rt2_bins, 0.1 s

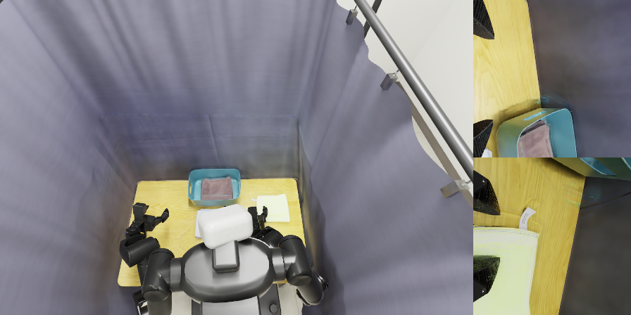R 390 -190 15, 79 -22 -58, -9 -97 24, 52. L 374 344 217, 77 -20 -61, -26 -97 -1, 92. Camera -120 -32 1437, 52 -4 -85, -9 -100 -2

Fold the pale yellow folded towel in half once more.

0 129 128 129 128 126 127 113 128 128 128 128 128 128 0
